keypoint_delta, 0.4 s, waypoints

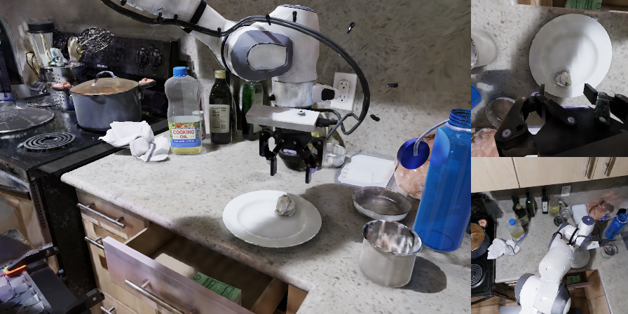R 123 357 676, 4 100 -1, -87 4 48, 77. Camera 624, 0 42 91, 100 0 0

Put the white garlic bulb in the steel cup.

R503518513485504506492495502
